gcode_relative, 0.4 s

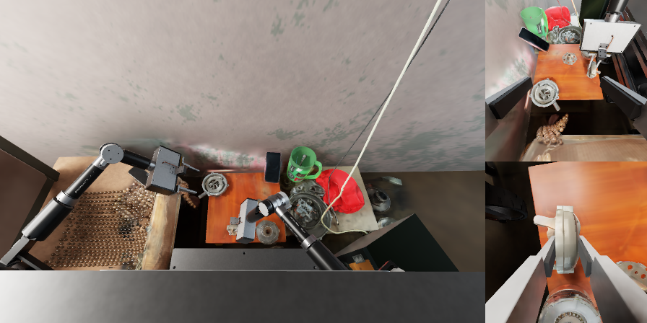R 375 30 60, 3 33 -94, 99 -12 -1, 22. L 496 189 266, 1 -71 -71, -100 -1 0, 82. Base. Camera 146 0 978, 52 1 -85, 0 -100 -1

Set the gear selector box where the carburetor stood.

T1 G91 G1 X-0.4 Y-1.4 Z-19.5 A-0.2 B0.2 C0.0 S0.0
